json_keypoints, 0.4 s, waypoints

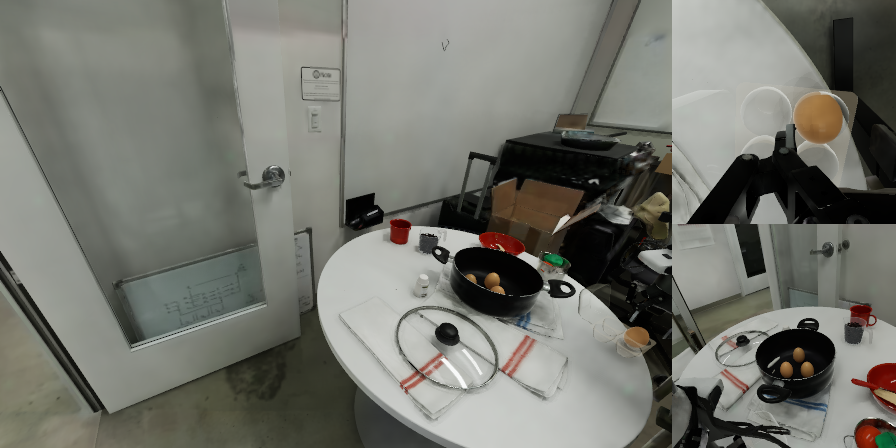R 272 -226 76, 0 1 -100, -100 10 0, 54. Camera 346 692 602, 71 -52 -47, -58 -81 2
{"arm": {"points": [272.2, -226.8, 195.7, 308.8, -229.7, 75.6, 235.6, -222.4, 75.7]}}

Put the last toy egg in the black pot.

{"arm": {"points": [277.3, -227.8, 168.4, 314.0, -231.6, 48.5, 241.0, -224.8, 48.3]}}
